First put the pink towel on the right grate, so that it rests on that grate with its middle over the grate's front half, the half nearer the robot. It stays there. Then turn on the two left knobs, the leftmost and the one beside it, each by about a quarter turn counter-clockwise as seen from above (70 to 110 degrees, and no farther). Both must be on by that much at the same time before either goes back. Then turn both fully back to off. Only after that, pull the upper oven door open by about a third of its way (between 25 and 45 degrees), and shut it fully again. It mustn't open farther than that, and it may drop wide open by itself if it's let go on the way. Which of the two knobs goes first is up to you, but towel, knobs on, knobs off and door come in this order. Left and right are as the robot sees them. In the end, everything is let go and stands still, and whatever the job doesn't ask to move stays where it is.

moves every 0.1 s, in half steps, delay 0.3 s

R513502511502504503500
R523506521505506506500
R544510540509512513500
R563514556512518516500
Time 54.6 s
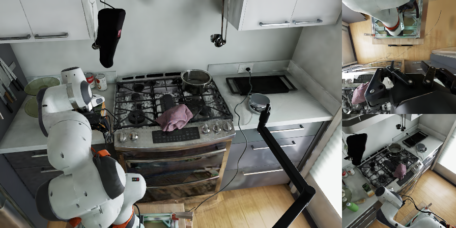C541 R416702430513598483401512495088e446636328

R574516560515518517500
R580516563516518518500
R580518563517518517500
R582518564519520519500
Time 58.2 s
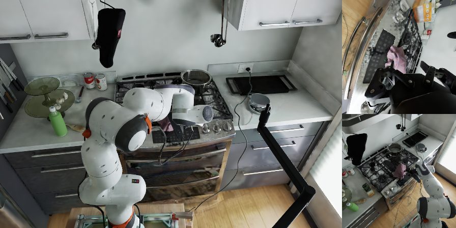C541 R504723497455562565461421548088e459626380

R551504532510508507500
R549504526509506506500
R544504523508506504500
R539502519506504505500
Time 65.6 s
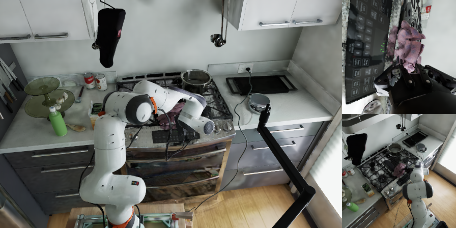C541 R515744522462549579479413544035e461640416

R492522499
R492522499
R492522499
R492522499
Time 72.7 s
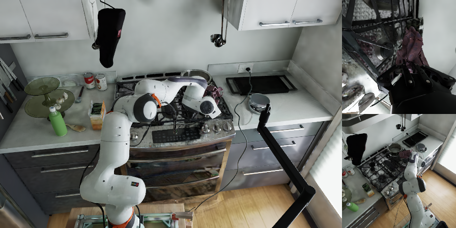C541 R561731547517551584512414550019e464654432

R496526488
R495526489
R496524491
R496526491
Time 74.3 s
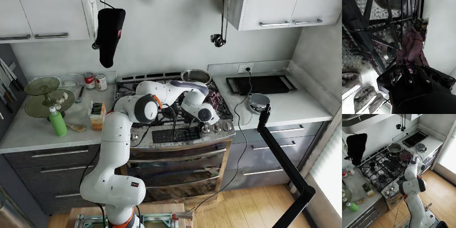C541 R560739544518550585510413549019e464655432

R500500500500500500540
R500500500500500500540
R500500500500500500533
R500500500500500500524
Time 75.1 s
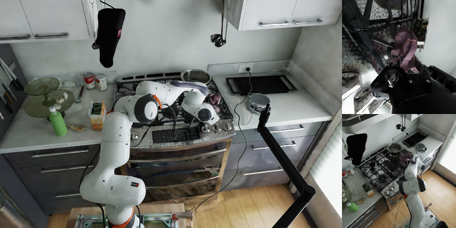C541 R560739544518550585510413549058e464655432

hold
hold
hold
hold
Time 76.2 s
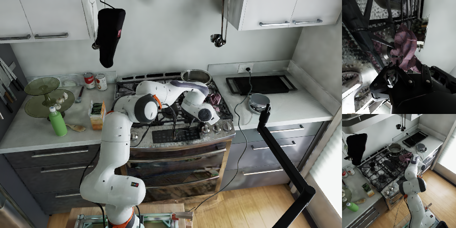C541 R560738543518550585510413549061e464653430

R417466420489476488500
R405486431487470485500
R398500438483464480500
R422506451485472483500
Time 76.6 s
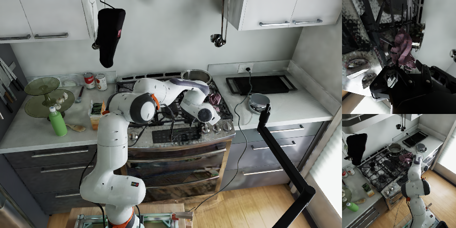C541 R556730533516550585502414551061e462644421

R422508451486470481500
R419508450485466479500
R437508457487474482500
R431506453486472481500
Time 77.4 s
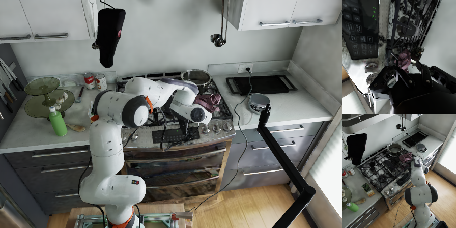C541 R534730522502559581469423556061e457633406

R438506459487474482500
R431506456487472482500
R424508454486468478500
R439508460487474482500
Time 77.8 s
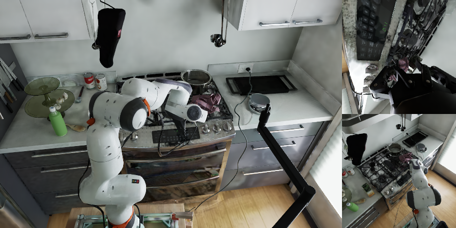C541 R524730518496564577453431555061e456630399

R432508458487472482500
R426508453486470478500
R441508459487476482500
R432508458489472481500
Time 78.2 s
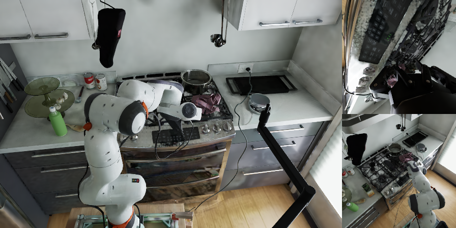C541 R515731513492568572439439550061e455628392

R427508454486470481500
R443508460488476484500
R435508458487476482500
R428510456486472481500
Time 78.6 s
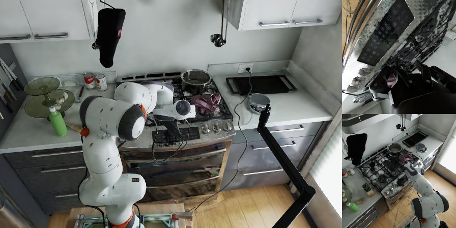C541 R505732509489573567425449543061e455626386

R443510462487480485500
R438510459487478482500
R434512454486474481500
R448512459487480485500
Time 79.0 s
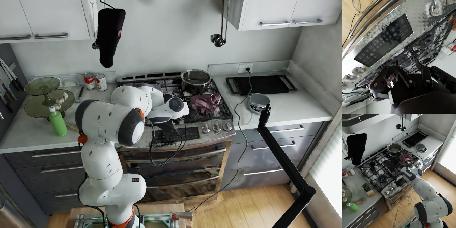C541 R495732505487578561414461533061e454625379

R443512455485478483500
R439512453486476481500
R452512461488482484500
R444514457485478483500
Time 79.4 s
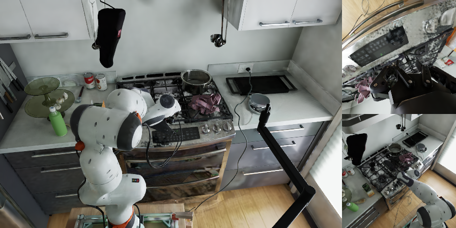C541 R485733501487583555407471521061e453625373

R439514453486476481500
R453514460487482485500
R443516455484480485500
R436518453483476483500
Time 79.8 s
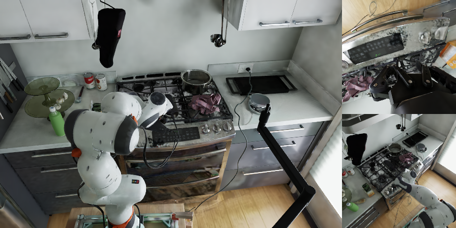C541 R476733497489587549402483509061e451625368

R449518458484480485500
R445530466486484488500
R443544472487488489500
R436556477487490489500
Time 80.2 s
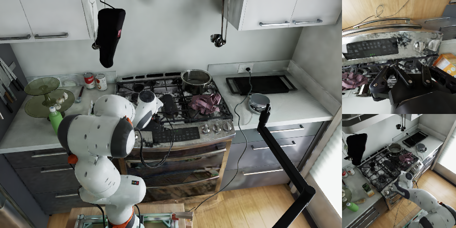C541 R466734493492590543400493495061e448625364

R439570490490494493500
R449578505492500496500
R461582514493504498500
R470576517494506499500
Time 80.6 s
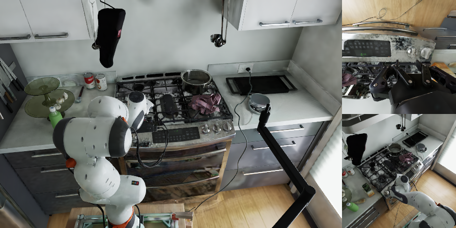C541 R456738489493592538401499485061e446625364

R481570519496506501500
R489560518496506501500
R493552518497508502500
R496544518497508502500
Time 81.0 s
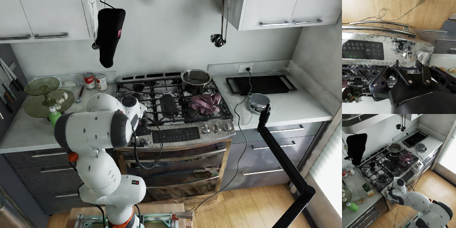C541 R449747490495593537402501483061e445624370

R496540518495508504500
R497536520495506504500
R498534521498506504500
R498534521497506502500
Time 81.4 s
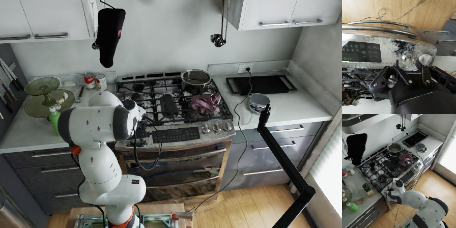C541 R448752491495593537401502483061e445625376

R501532519
R505528516
R503522515
R505518514
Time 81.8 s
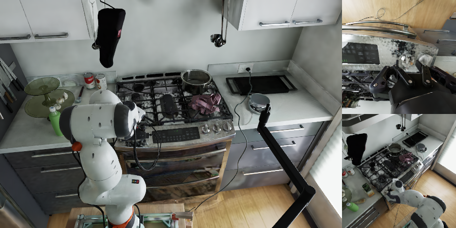C541 R447755492495593537401501484061e445625380

R504516512
R504516512
R503516510
R503512508
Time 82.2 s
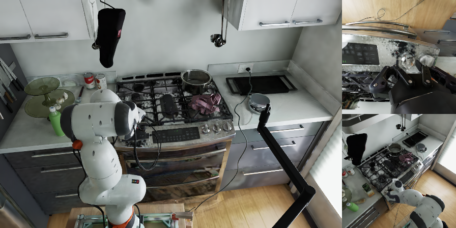C541 R447756492495593536401501484061e445625382

R501508504
hold
hold
hold
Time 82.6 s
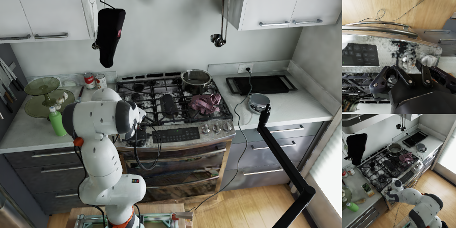C541 R447758494495593535401501485061e445626384

hold
hold
hold
hold
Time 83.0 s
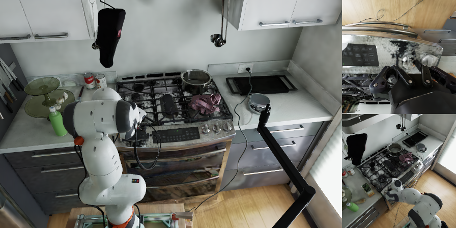C541 R447758494495594535401500486061e445626385

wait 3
R495488496501498502460
R489480495501498502460
R492482496500498500460
R495488494500500500460
R497494490497500500461
R497498490497498500471
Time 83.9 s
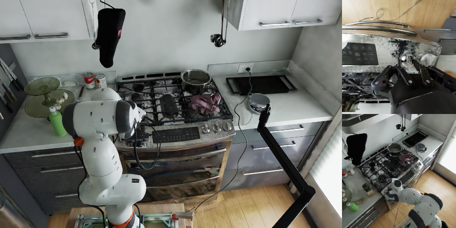C541 R446757494495593536401500486044e445626384

R499500488497474490480
R500500500500500500486
R500500500500500500486
R500500500500504500486
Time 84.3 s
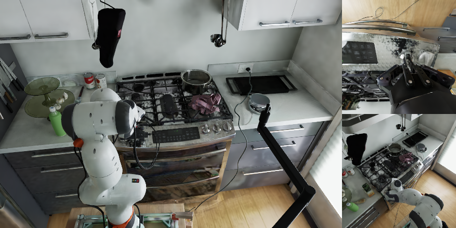C541 R445756495494593537401500486015e445625383

hold
hold
hold
hold
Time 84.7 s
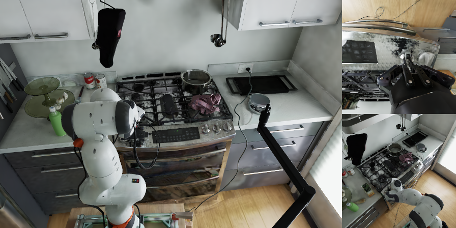C541 R445756495494593537401500485015e445625383

R500500500499490496490
R500500500501480492490
R497500500502466486490
R497500500503454483490
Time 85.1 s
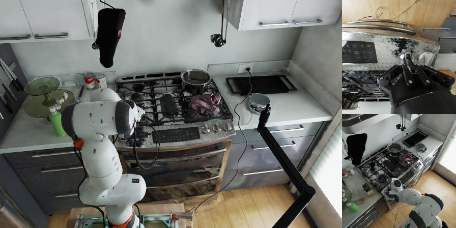C541 R445756495494593537401500486015e445625383

R497500500503448480490
R499500498503444480490
R498500497502444479490
R498500497502442479490
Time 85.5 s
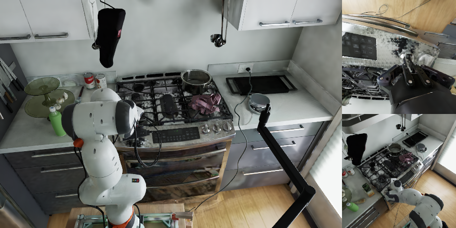C541 R445756495495593537404506471015e445625383

R499502498502442479490
R500502497502442479490
R500502497502442479490
R500502497502442479490
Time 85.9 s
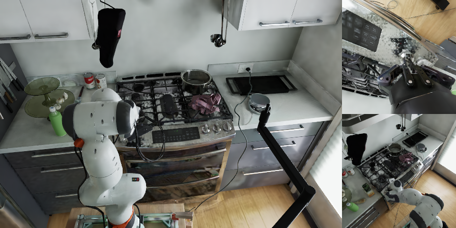C541 R444756495494593537416515448015e446625383

R502502496502444479490
R502502496502444479490
R502502496502442479490
R502502496502442479490
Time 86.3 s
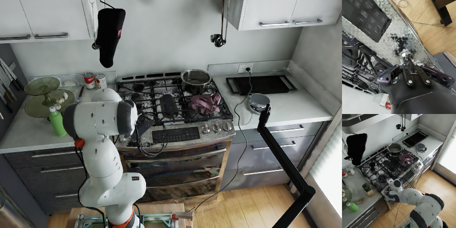C541 R444756495494593537435524428015e446625383

R504502495502442479490
R505502496502444479490
R505502496502444479490
R505502496502442479490
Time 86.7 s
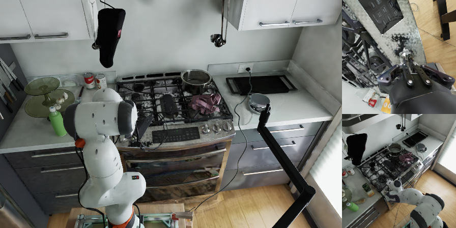C541 R443756494493593536460531414015e447625383

R505502496502446479490
R505502496503450480490
R506502498501458484490
R506502498501464487490
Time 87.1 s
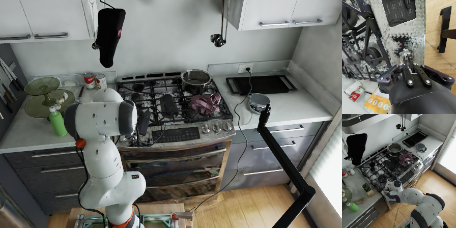C541 R443756494493593536487535407015e447625383

R506500498500476490490
R507500500501484494490
R507500500499490496490
R507500500499494498490
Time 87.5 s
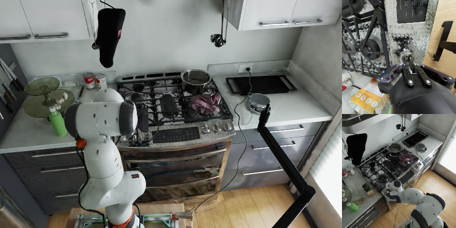C541 R443756493493593535508536407015e448625382

R507500500
R507500500
R507500500
R507500500
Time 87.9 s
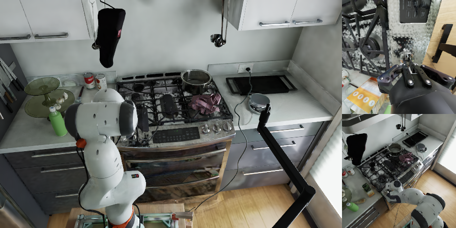C541 R443756493493593535511536407015e448625382

R507500500
R507500500
R507500500
R507500500
R507500500
R507498500500498497528
R508494497499498496528
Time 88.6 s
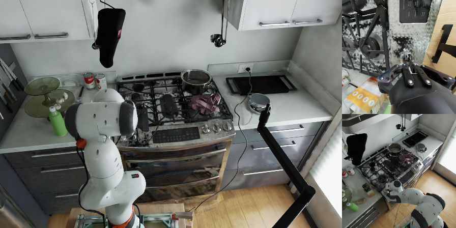C541 R443756493493593535512536407015e448625382

R501482492500514503527
R495470486498532511518
R477460479497544517509
R466454473497548520500
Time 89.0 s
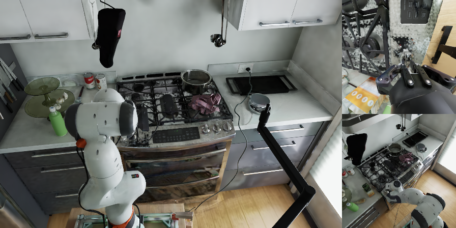C541 R444756493494593535513536408028e448625382

R456458467495550521500
R452464465495552521500
R452474465494552519500
R453482470494554519500
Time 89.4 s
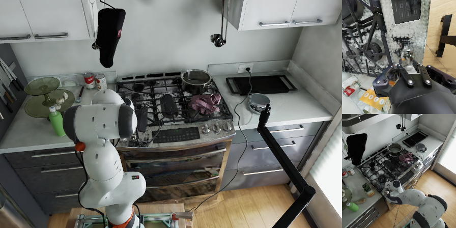C541 R441752493495593536492536407042e448625378

R458490473494554519500
R463494477494554519500
R471496481494554519500
R478498484494554519500
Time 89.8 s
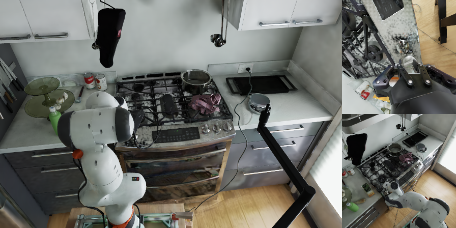C541 R433748491494593536464532412042e446624373

R486496488494554519500
R493496490495554521500
R497494492495556521500
R496494495495556521500
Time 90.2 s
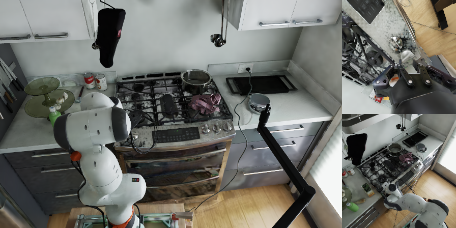C541 R428747490495593537440526424042e444624372

R498496497495554521500
R496498498494554522500
R497502500494554522500
R497508502494554522500
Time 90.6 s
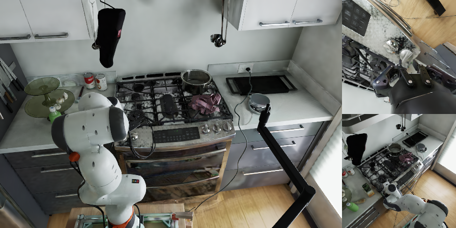C541 R427747490495593537420518443042e442624372

R495516506495554521500
R494524509495556521500
R493530510496540515500
R495534511498524511500
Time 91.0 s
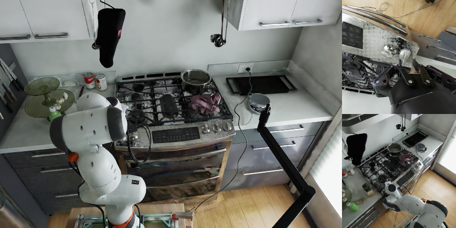C541 R428748490495593536406508466042e441625372

R495532511498512507500
R497528510499508506500
R498524507498506504500
R498524507498506504500
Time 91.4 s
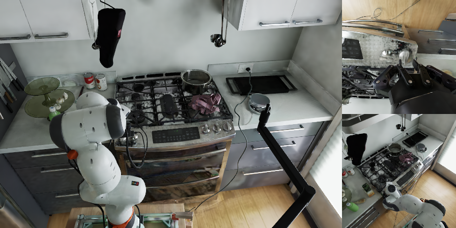C541 R427751490496593536402502483042e440625375

R498524507
R498520507
R496514505
R495510506
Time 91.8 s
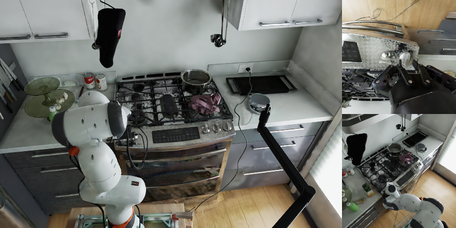C541 R428754490495593536401501484042e440625378

R495506506
R495506506
R495506506
R495506506
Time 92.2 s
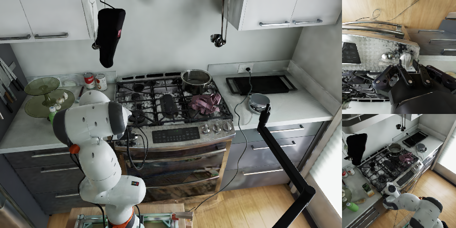C541 R428755490495593535401501484042e440625379

R496504505
R498502504
hold
hold
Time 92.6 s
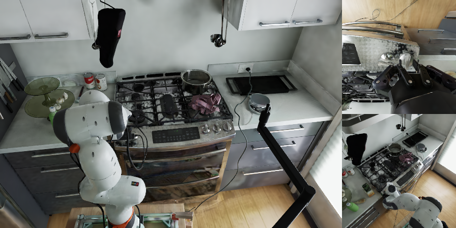C541 R428756491495593535401500486042e440625380

hold
hold
hold
R500500497500498500460
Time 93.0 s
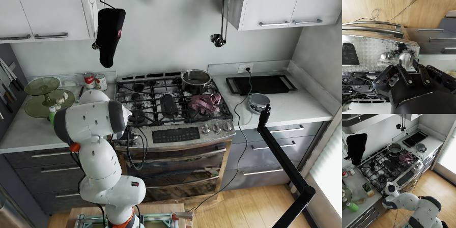C541 R427756491495593535401500486042e440625381

R500500497500498500460
R500500497502498499461
R500500497502498499470
R500500497502498499480
R496500495500498500484
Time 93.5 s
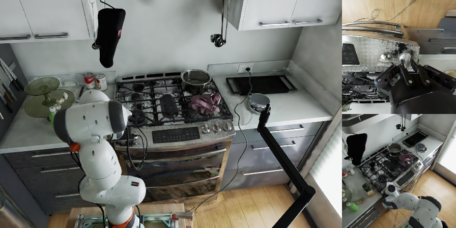C541 R427756491495593535401499487025e440625381

R496500495500498500484
R496500495500498500484
R496500495
R496500495
R496500495
R496500495
R496500495502474489490
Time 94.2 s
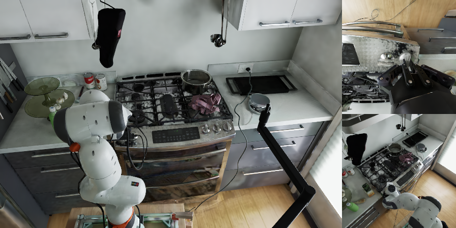C541 R428756492495593536401499487016e440625381

R498500497503452480490
R499500496505418469490
R499500496505394459490
R499500496507380452490
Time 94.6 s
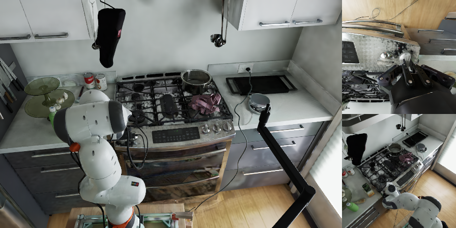C541 R427756492494593536402502480016e440625381

R499500496508374450490
R501500494506374451490
R502500496507376452490
R502500496507392458490
